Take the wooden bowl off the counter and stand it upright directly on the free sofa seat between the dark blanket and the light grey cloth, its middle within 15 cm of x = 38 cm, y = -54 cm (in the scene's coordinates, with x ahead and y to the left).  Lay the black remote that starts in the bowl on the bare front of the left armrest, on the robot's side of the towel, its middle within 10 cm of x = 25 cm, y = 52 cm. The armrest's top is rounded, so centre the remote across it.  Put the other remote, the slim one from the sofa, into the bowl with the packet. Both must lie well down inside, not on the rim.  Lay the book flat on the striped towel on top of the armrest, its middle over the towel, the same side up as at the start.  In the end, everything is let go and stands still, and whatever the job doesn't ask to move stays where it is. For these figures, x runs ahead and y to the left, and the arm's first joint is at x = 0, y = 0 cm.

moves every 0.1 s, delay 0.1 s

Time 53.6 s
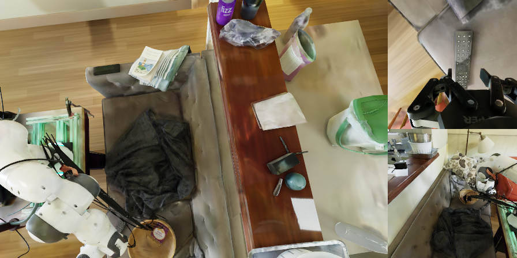C578 R373815151494600497586503449062e394662222

R494551492
R495543491
R496537491
R498528492e490526491
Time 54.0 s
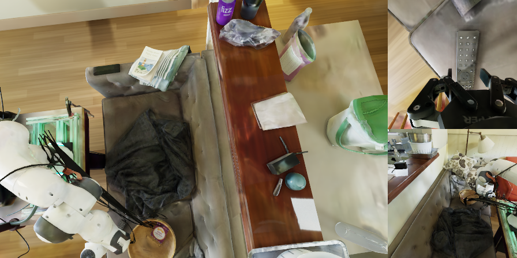C578 R372827151495600497586503449062e391671219

R498522494e491519491
R498515495
R497511496
R496509497
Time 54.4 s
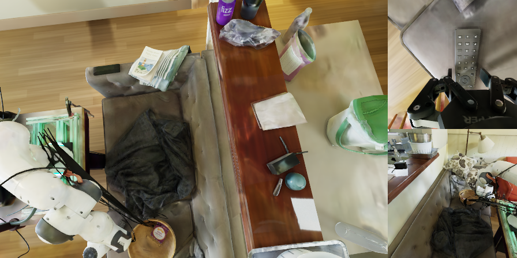C578 R373831150496600495586501448062e390675217

R495508499
R495509500500498502460
R494509500500498502460
R495508500500499502460
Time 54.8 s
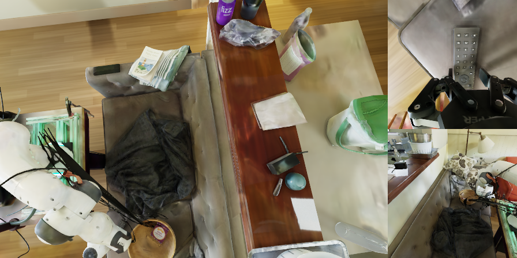C578 R373832149496600495586501449049e389675216

R496506500500499501460
R497505500500500501460
R497504500500500501460
R497504500500500501460
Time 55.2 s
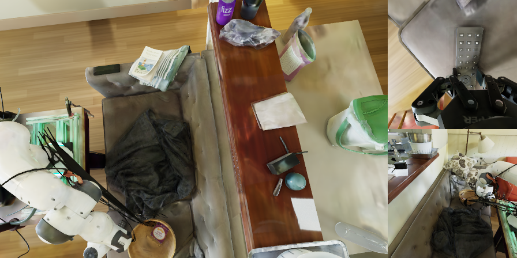C578 R372832149495600495586502449044e389676216

R497504500
R497504500
R497504500
R497504500
R497504500
R497504500
R497504500
R497504500
R497504500
R497504500
R497504500
R497504500
R497504500
R497504500
R497504500
R497504500
R497504500
R497488500499498500490
R497472500499496500490
R497449501498493500490
R499426503498492500490
R502408505499491499490
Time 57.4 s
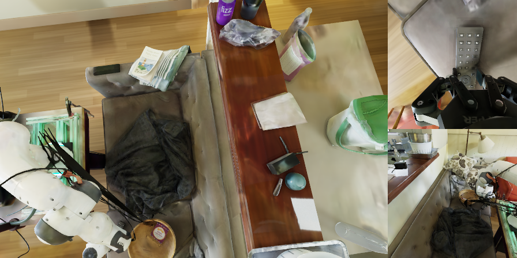C578 R371829147494600493589502454044e389672216

R504397509499490498490e505401517
R508395515500487498490e501398523
R511397519500485498490
R530420519501477500490
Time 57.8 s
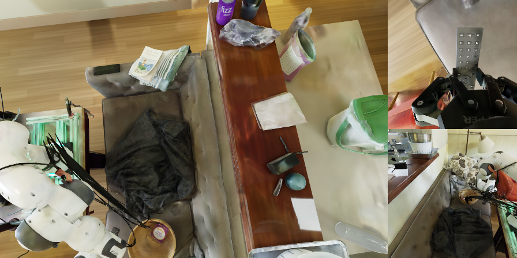C578 R372805143495599488594501465044e391654219

R547443517501470501490
R563467515501464502490
R569483511500462503490
R570492506499461503490
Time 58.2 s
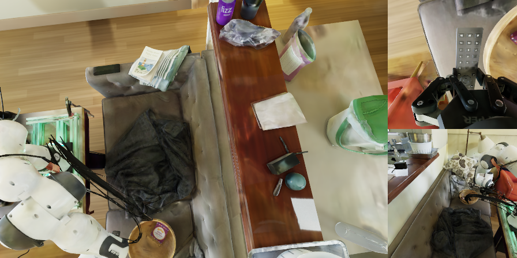C578 R387790144498599486600501496044e392641226

R571496500499461503490
R569499495499462503490
R566502493499463503490
R562503494499466503490e505517501
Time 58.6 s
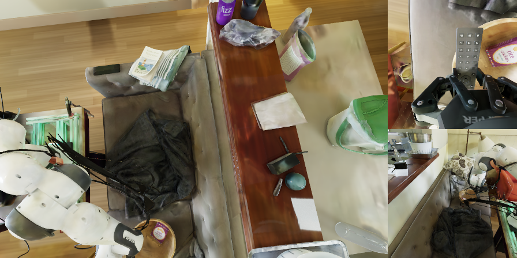C578 R409789143501599483593505535044e395643230

R559504496500468503490e504517499
R551513497502471502490
R544522497504473501490
R528535498506479501490
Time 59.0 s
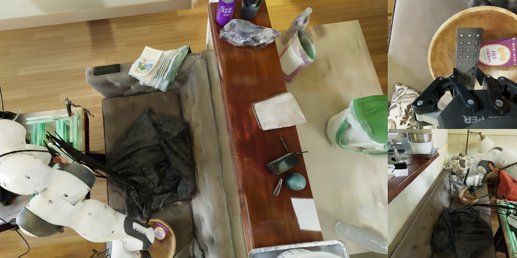C578 R429792141504598482575509566044e396650230

R515544498507484501490
R506548499507489501490
R503548500507492501490
R504543502507493501490
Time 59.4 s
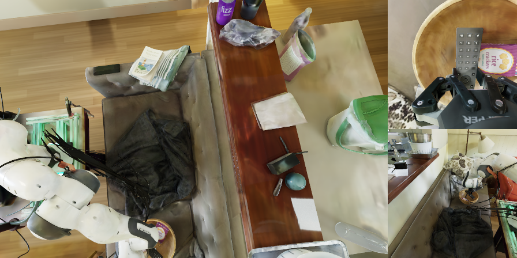C578 R431803140505599486566508575044e395659225

R506538503507494501490
R507530503506495500490
R507524503506496500490
R507517503505496500490
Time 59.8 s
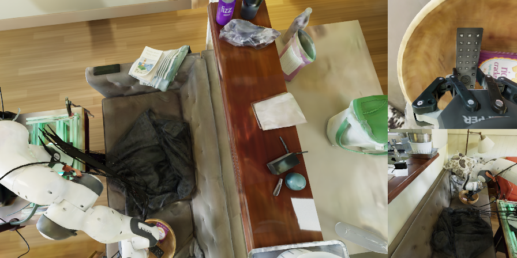C578 R430815140504599490562506578044e393670222

R506511504505497500490
R506506504504498500490
R505502505504498500490
R505500506504498500490e497498495
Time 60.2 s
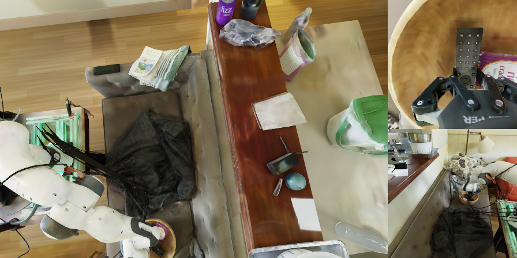C578 R431819140504599491561505579044e392675220

R504498506504499500490e498496495
R503497506504500500490
R502496505504501500490
R503496506503500500490
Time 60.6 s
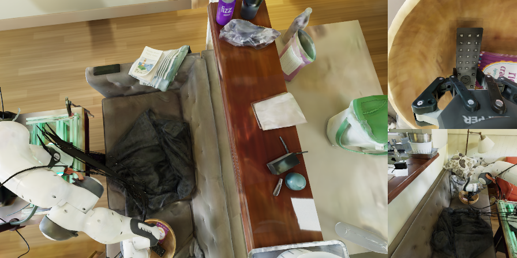C578 R431820139504600492559504580044e391676219

R503496507503500500490
R502496506
R500496505
R500496503
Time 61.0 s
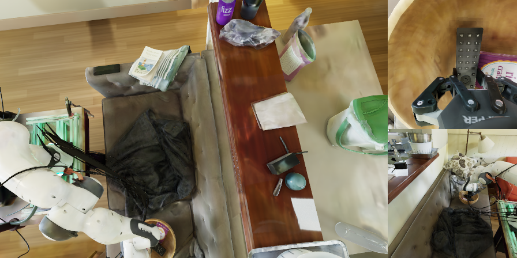C578 R432820141505600494559503581044e391675219

R499496502
R497498501
R496499501
R496500501
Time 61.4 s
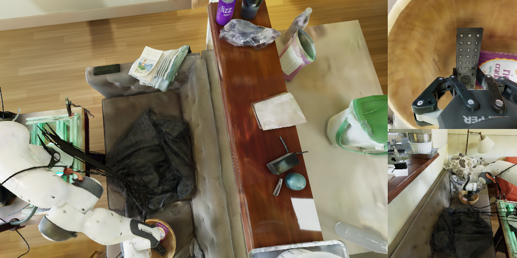C578 R432819141505600494559502581044e391675219

R497500501
hold
hold
hold
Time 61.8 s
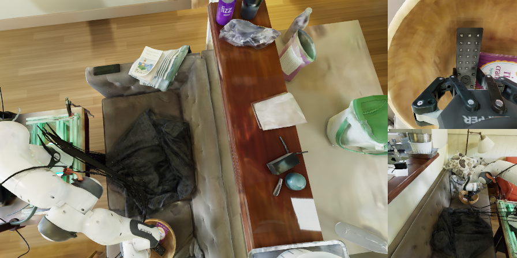C578 R431819141504600495559502580044e391674219

hold
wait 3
R500500500500500500514
R500500500500500500514
R500500500500500500514
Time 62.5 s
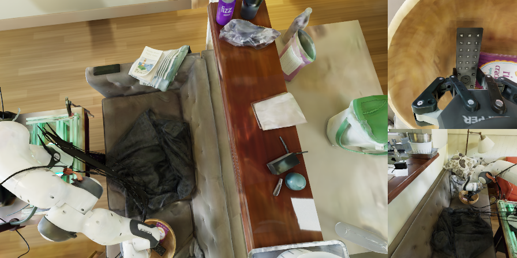C578 R432819141504600495559502580050e391674219

R500500500500500500508
hold
hold
hold
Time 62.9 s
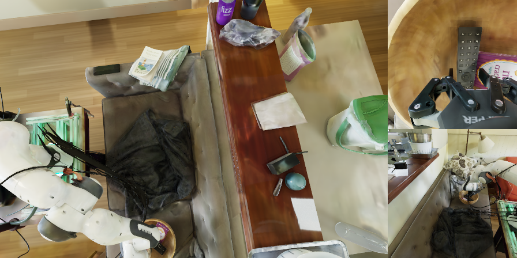C578 R432819141504600495559502580058e391673219

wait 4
R501484500
R501468501
R505449506500500500530
R508435513500500500530
R511436523500499501527
R511442530500499502517
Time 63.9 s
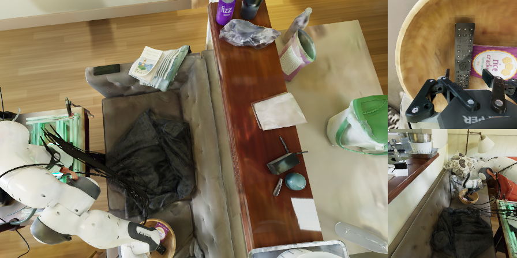C578 R435807141506600494561501580075e393664221

R507455531501499502508
R503467527
R497480517
R494489507
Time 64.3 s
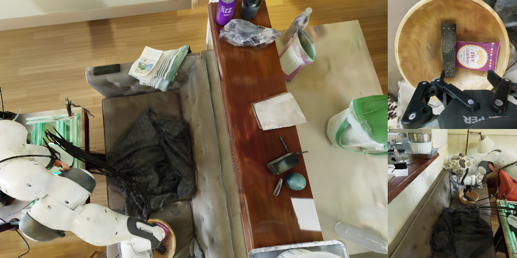C578 R440794149506600494559501581087e395651227

R493494501
R494496498
R496497497
R498496497
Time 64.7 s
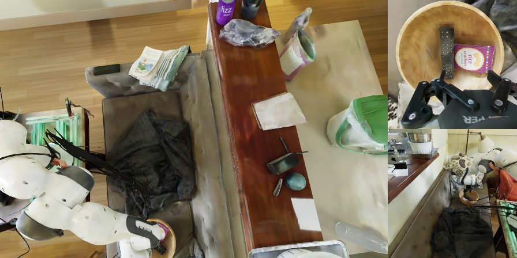C578 R439793151506600495559501580087e396648228

R500496498
R501497499
hold
hold
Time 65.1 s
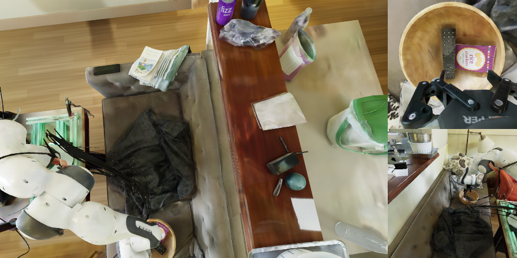C578 R438792150505600495560501580087e396648229

hold
hold
hold
hold
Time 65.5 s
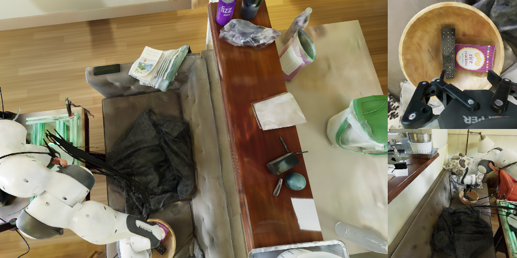C578 R438792150505600495560502580087e396648229

hold
hold
hold
hold
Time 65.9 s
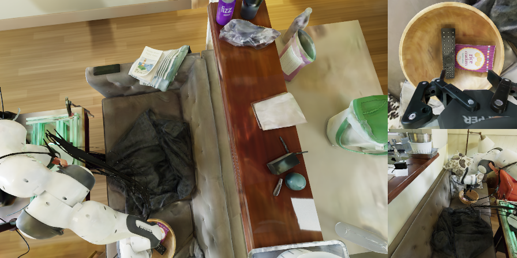C578 R438792150504600495560502580087e396648229

hold
hold
hold
hold
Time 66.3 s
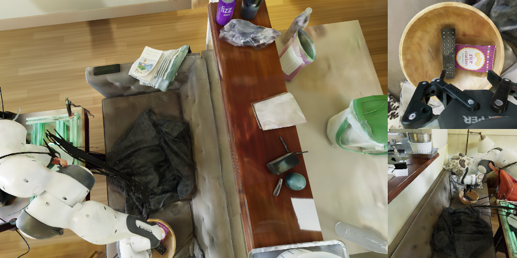C578 R438792150504600495560502580087e396648229

done
